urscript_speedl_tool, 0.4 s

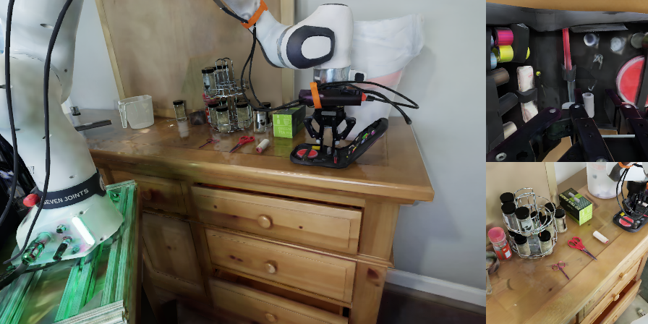R 208 312 676, -1 100 0, -92 -1 39, 27. Camera 335, -4 44 90, 100 10 0

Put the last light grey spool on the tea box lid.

speedl(in_tool([0.000, 0.003, 0.001, 0.00, 0.00, -0.01]), a=5)
rq_move(193)
